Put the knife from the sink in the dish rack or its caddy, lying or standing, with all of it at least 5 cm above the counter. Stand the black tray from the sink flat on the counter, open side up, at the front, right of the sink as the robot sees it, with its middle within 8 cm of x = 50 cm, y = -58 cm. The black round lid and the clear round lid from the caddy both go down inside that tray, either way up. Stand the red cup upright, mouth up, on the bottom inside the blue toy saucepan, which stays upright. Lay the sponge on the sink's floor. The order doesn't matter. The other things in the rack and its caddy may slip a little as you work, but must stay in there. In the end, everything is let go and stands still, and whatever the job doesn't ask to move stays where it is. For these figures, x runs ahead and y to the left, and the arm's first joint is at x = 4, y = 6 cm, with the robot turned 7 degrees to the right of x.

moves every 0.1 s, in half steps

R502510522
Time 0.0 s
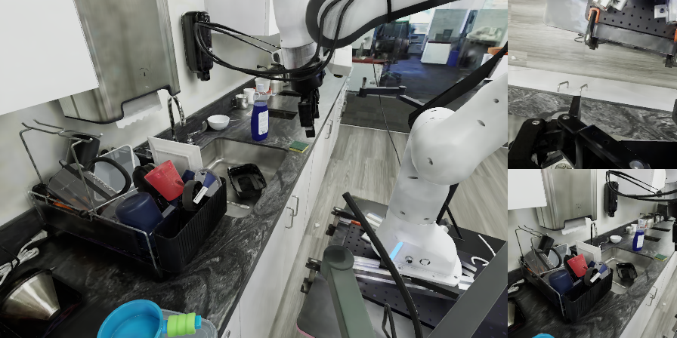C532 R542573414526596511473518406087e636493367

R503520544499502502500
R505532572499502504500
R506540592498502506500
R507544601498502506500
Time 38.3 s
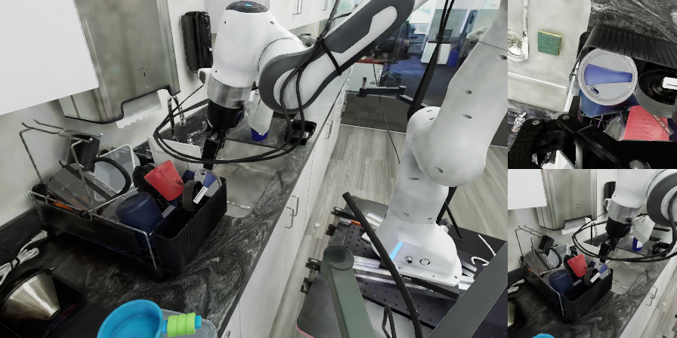C532 R475587396473594519481514403088e605485379

R426522429499496508500
R432528442499498508500
R437528453498498506500
R443522464498498506500
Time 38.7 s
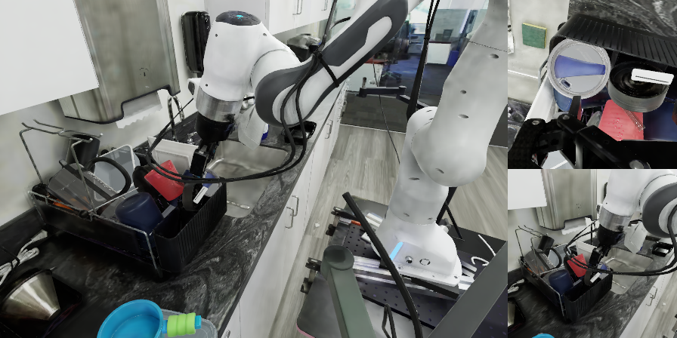C532 R470590387471594518481513403088e599485380

R452522475498498506500
R457522484
R463522490
R465522491
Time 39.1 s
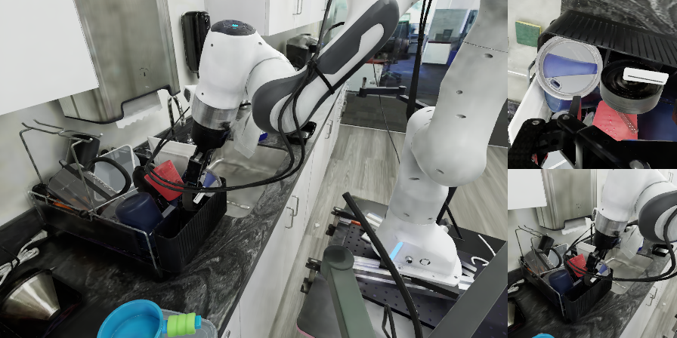C532 R468593386470594518481513403088e596486380

R467522492
R467522492
R467522492
R469516492
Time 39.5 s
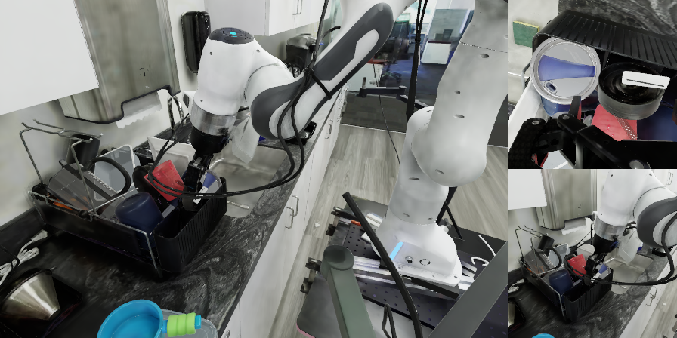C532 R467596386470594518481513403088e594486381

R471510493
R472506494
R472502494
R476502495
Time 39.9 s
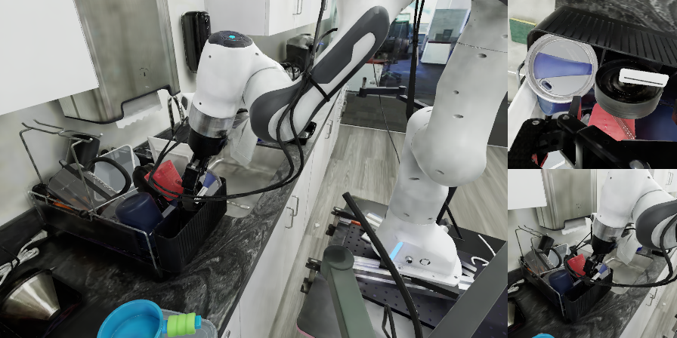C532 R466596385469593518481512403088e592486381

R482504497
R489502500
R495502502
hold
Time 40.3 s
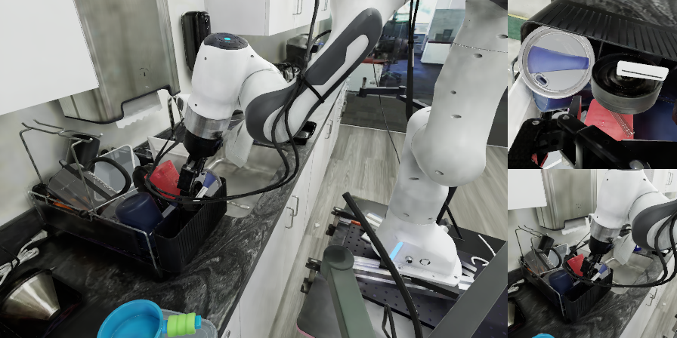C532 R464597385469593517481512402088e590486382

hold
R504498500
R504498500
R504498500
R504498501
R504498501
R504498501
R504498501
R504498501
R504498501
R504498501
R504498501
R504498501
R504498501
R504500501
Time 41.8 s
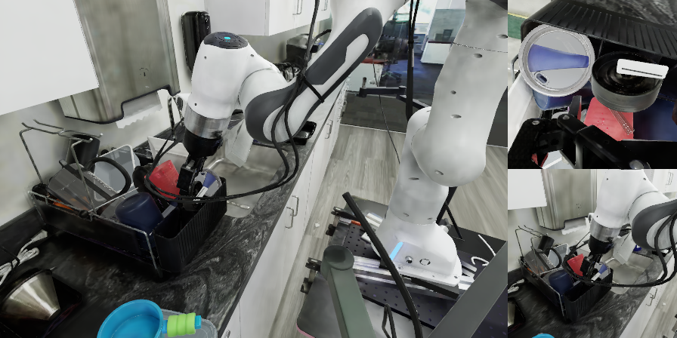C532 R463597385468593517481512402088e590486382

R504502501
R504502500
R504502500
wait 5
R500516500
R499528502500502500500
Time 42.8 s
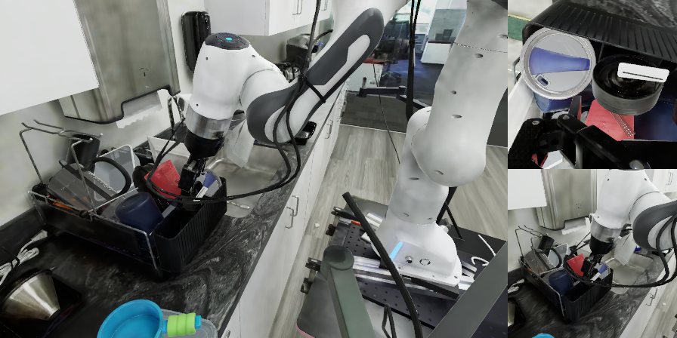C532 R464597385469593518481512402088e591486382

R497532501
R494536500
R490536498
R488536498
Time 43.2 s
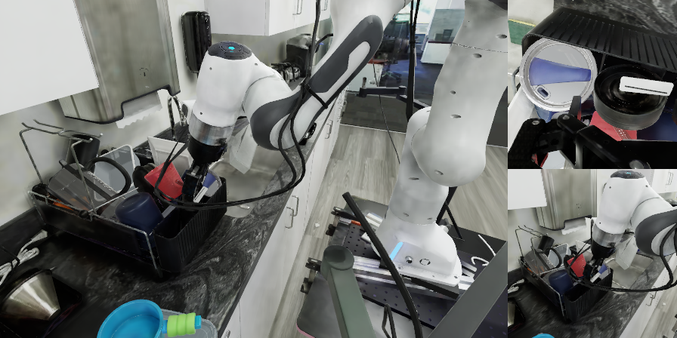C532 R466601385469593519480513403088e589486382

R486532497
R484530496
R484528496
R486530497
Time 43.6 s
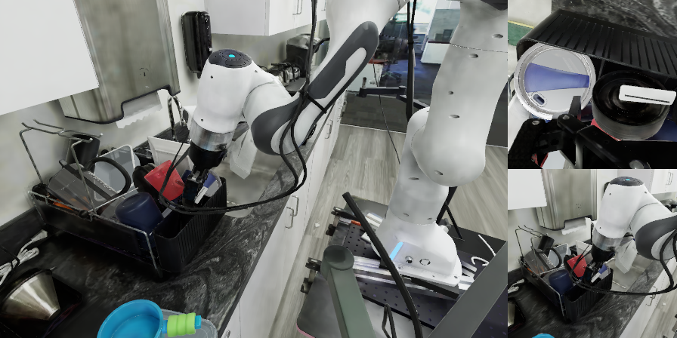C532 R466604385469593519480513403088e588487383

R486528497
R486524497
R486518497
R486514497
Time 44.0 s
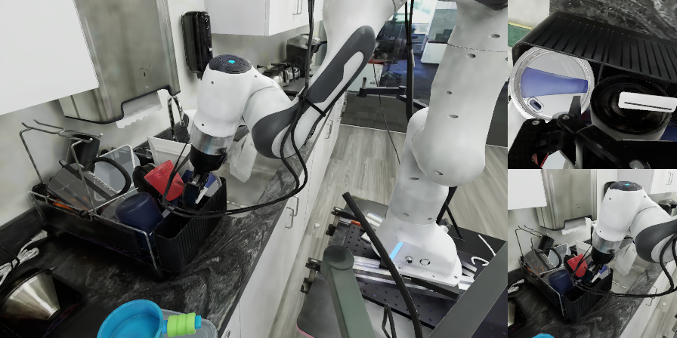C532 R466606385469593519480513403088e586487383

R486510497
R486510497
R488510498
R489508500
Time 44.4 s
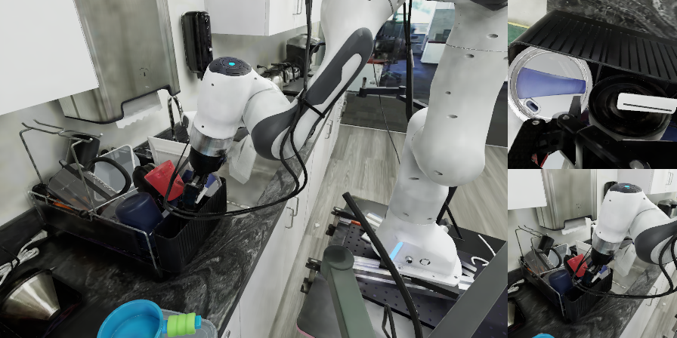C532 R465607385469593518481512403088e585487384

R491504501
R492498499
R494496500
R496496499
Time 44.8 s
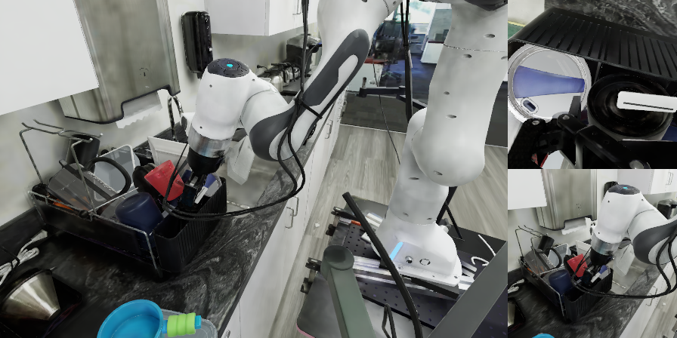C532 R464607385468593518481512403088e584488384

hold
hold
hold
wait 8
R504500501501502498460
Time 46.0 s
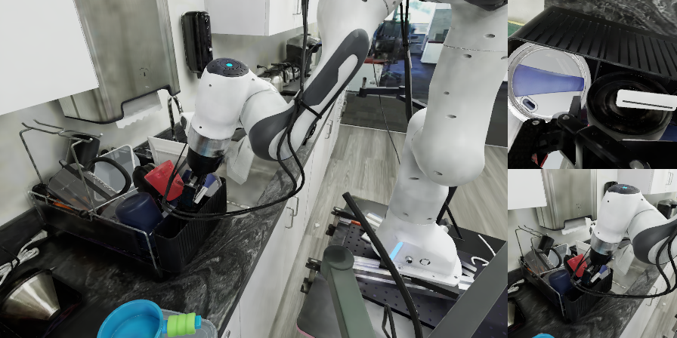C532 R464607385468593518481512403086e584488384

R502500501501502498460
R500498500500500500460
R499498502500500500460
R499498502500500500460
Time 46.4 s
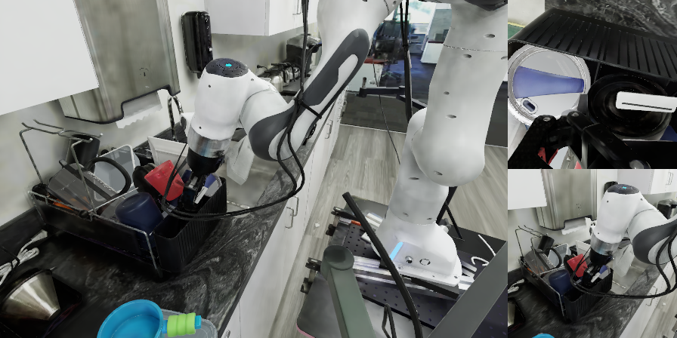C532 R464607385469593518480512403076e584488384

R499498502500500500460
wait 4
R502482501
R504464500
R508444501
R516428502
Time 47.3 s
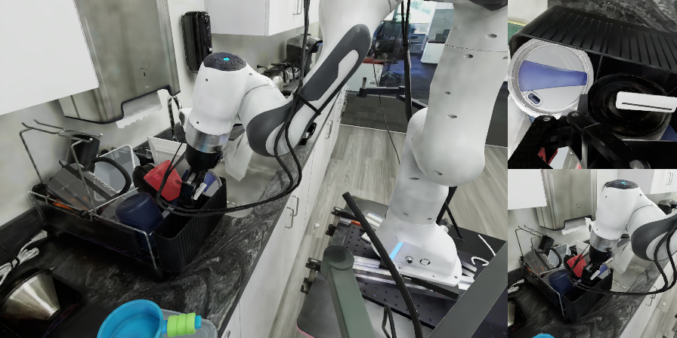C532 R463605386469593518479512403076e585487384

R531420514501494496490
R547418528502488494490
R558424545502486490490
R565432555502484490490
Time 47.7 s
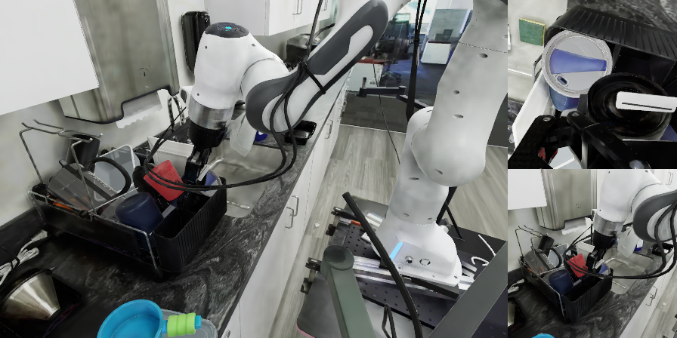C532 R467593391472594519483514403076e594486381

R570448563501482487490
R573464566501482487490
R565478555500484489490
R562494556499484491490
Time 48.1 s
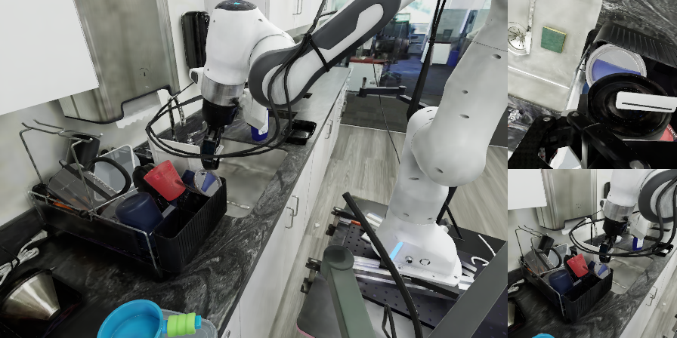C532 R475586402477595519490517402076e602485381

R563506560499484491490
R564512567499484491490
R566516574498484489490
R565516576498484489490
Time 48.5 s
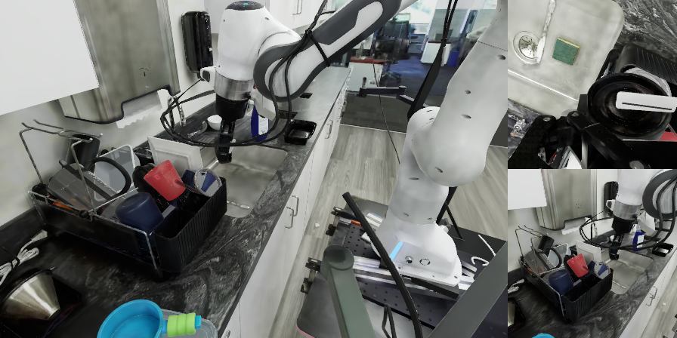C532 R483588413482597519498518402076e605485382

R563516577499482491490
R561516576499484491490
R561518576499484491490
R560518578499484491490
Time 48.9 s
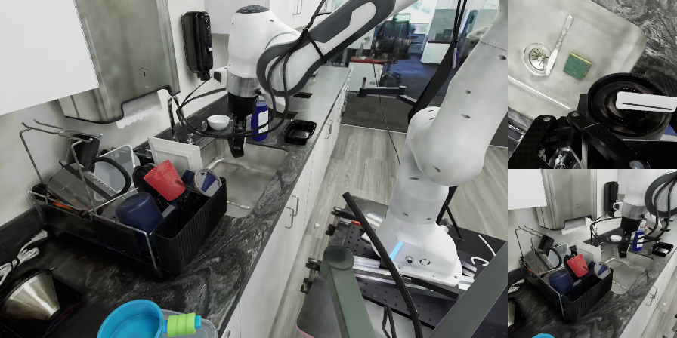C532 R490591425487598518505518402076e606485383

R558518580501482492490
R557518581502482490490
R554520583502482488490
R552522584502482488490
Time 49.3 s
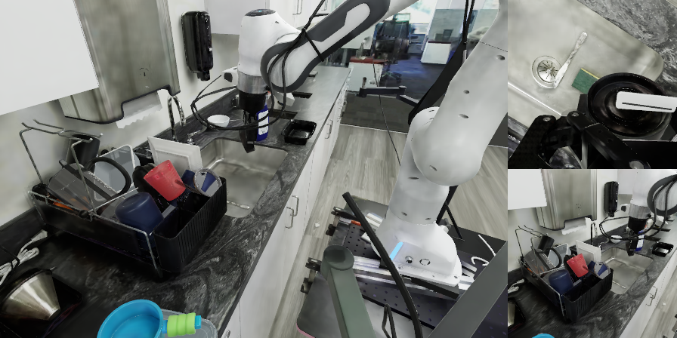C532 R498593437491598517513518402076e606485385

R548524587502480488490
R546528588502480488490
R543528591505482487490
R540526592505482487490
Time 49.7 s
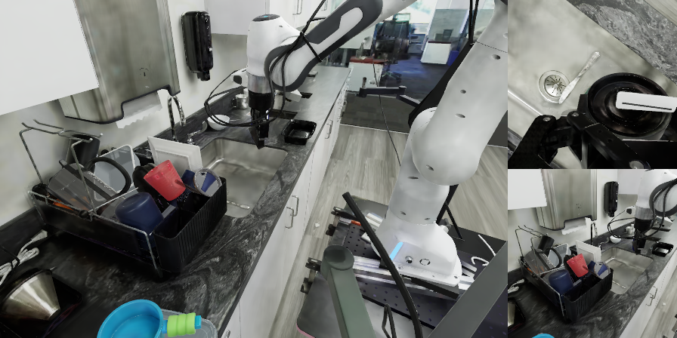C532 R506596450496598518521518404076e605485387

R536524593504482489490
R532524596502482488490
R533524598502482488490
R533526598504482489490
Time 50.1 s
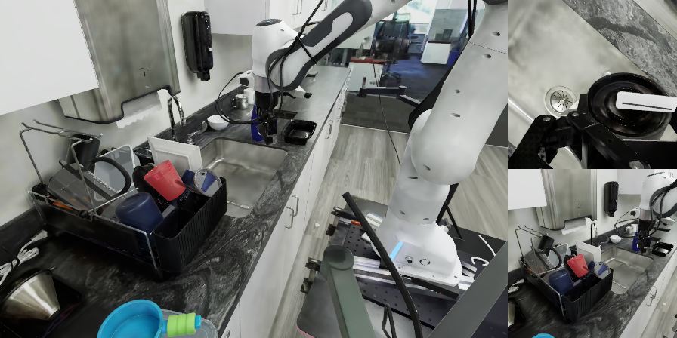C532 R512600463501598518529517406076e601485390

R533526598504482489490
R532526597504482489490
R529526599504482489490
R528526601504480489490
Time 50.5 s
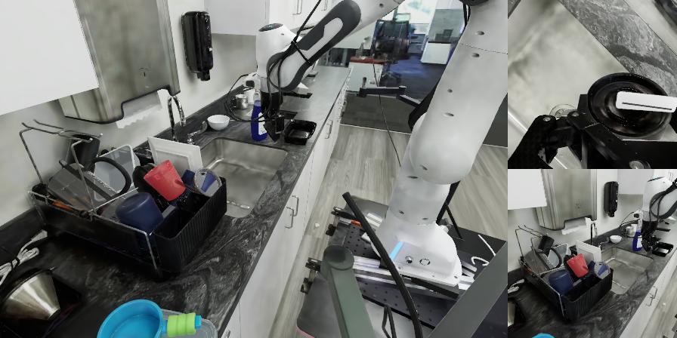C532 R519603476506598519536516408076e597486395

R528528602504480489490
R528528602504480489490
R527528604505482491490
R527528604505482491490
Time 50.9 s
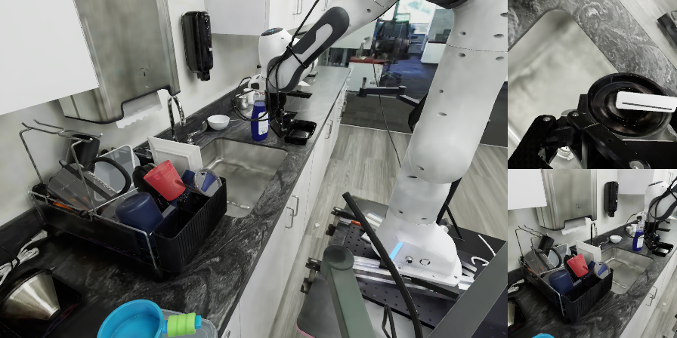C532 R525606489511597521543514411076e591488400

R527528604505480491490
R529528605506480489490
R529528605506480489490
R529530605506480489490
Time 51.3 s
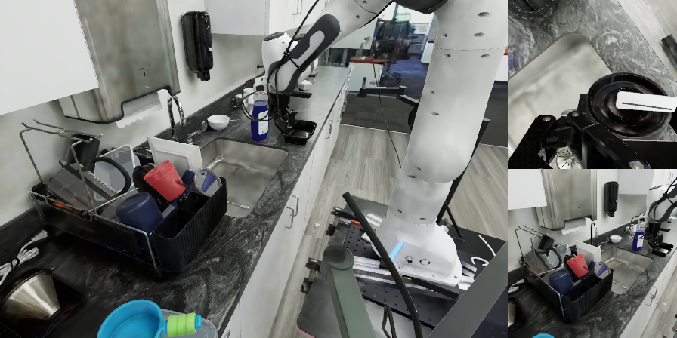C532 R531609502516596523550512415076e586490405

R529530605505480491490
R528530607505480491490
R528530607505480491490
R528528607506482489490
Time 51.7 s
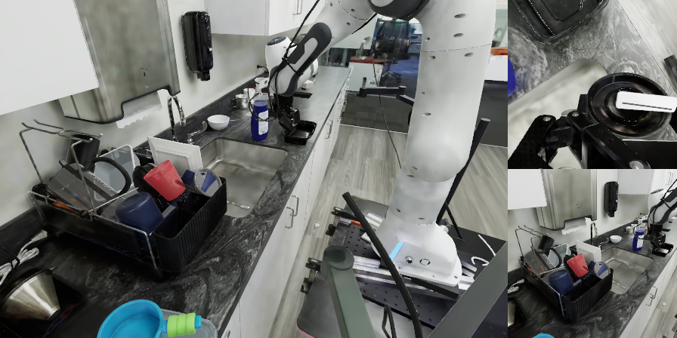C532 R537612515519595525557510418076e581493412

R530530608504482489490
R528530607504480489490
R529530609506480489490
R529530609506480489490
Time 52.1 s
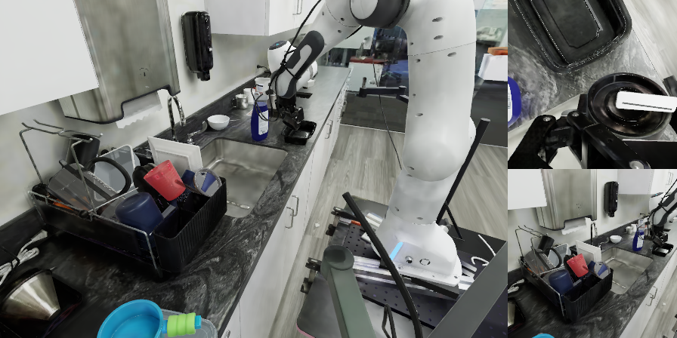C532 R543615526523594527562507422076e577497418

R529530609506480489490
R530530608506480489490
R529530609506480489490
R529530609506480489490
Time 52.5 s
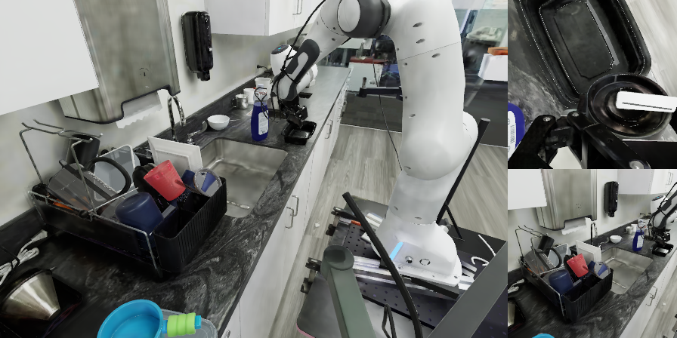C532 R550618541527591530568504427076e574504426

R529534609506478489490
R530540608504478489490
R529544605504478489490
R519564584505482491490
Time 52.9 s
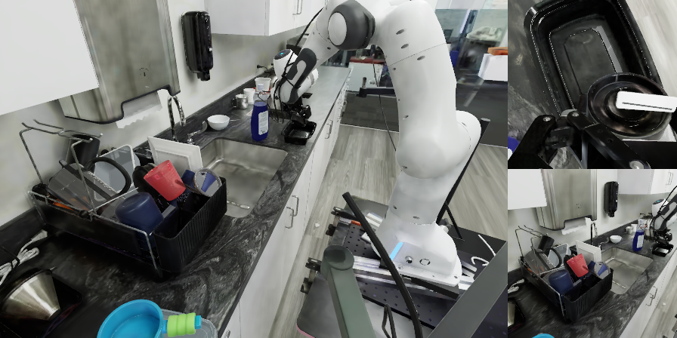C532 R556623554531589533574500432076e572510434

R509576566504486495490
R498568544503490499490
R492564527504492501490
R489554517503492503490
